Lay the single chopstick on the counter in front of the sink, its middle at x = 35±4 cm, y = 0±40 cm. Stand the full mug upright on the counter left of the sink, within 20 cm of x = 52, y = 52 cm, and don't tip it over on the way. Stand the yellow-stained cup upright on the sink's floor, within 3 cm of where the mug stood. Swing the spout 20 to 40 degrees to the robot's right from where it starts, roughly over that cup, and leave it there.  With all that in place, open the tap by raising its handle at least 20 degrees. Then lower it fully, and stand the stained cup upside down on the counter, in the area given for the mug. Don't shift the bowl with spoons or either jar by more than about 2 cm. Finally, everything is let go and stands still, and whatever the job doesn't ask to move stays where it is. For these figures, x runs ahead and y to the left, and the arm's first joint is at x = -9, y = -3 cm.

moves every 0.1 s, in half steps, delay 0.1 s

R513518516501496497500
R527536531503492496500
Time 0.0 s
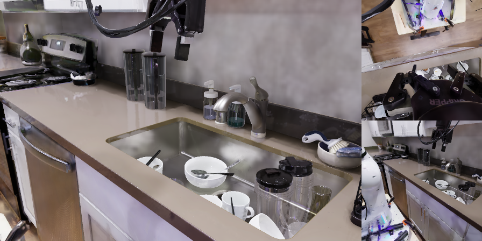C519 R494518383486599496449497586088e395457338

R551566562504486491500
R570592586506482490500
R580610601508478489500
R586618609508476489500
R589618610508474489500
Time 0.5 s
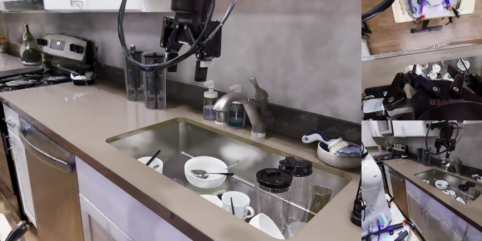C519 R504531395492600497442498581088e402456342

R590616609509474487500
R590616609509474487500
R588616608510476488500
R583622604508478489500
R582624602509478491500
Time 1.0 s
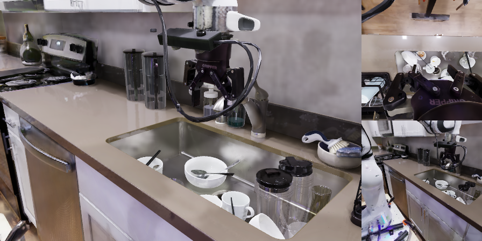C519 R518554414500600501430499572088e418456355

R580628597507480492500
R575630592507480492500
R565620581506484495500
R555610571504486496500
R546584555503490496500
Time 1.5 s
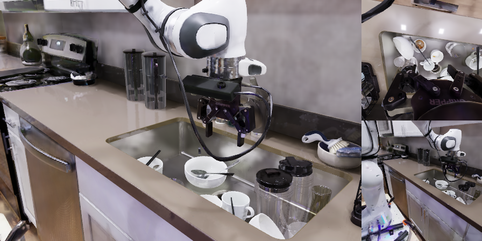C519 R529579429504600505423500564088e433462369

R538562546504492498500
R531538536505494497500
R526520530505496497500
R520506521505496497500
R515498517
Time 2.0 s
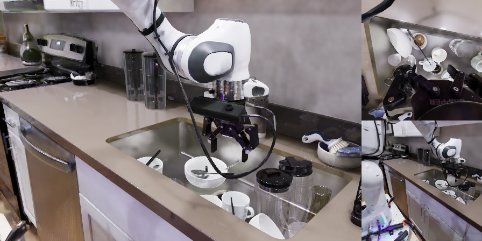C519 R533591435504600505421500561088e441468376

R513496513
R513496512
R510496511
R509498509
R507500505
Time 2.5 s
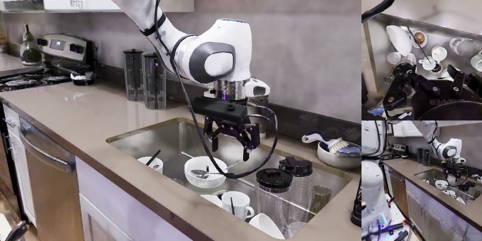C519 R534590436505600506420500560088e441469377

R504500503
hold
hold
hold
hold
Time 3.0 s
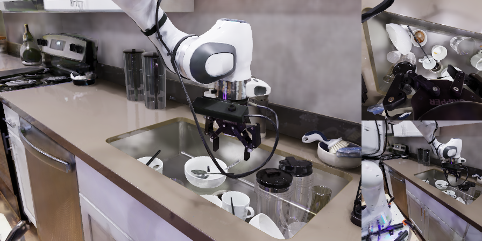C519 R535590436505600507420500560088e442469377

hold
hold
R501514484495486498460
R500528469488472499460
R502556441481450498460
R503580420473432496460
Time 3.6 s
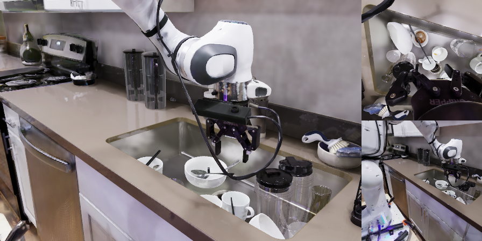C519 R535593434504600505414501550066e444470378

R504610411471426496460
R504628411471428496468
R504632428479444497477
R505628448485460496487
R506604468489476496500
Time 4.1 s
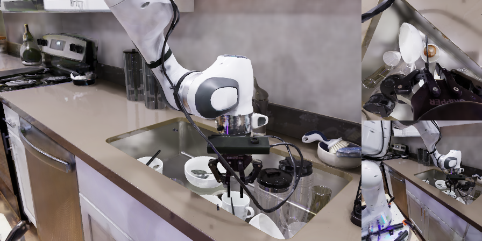C519 R536615420506600493401507513024e450476380

R506582481494486496500
R505554488496492497500
R507532492496494497500
R509512496
R509502496
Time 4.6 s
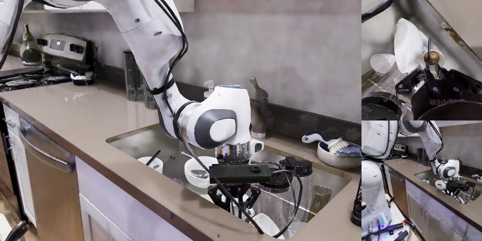C519 R536627418507599491401508508024e456482384

R507498496
R507498496
R504498496
R504498496
R503498496
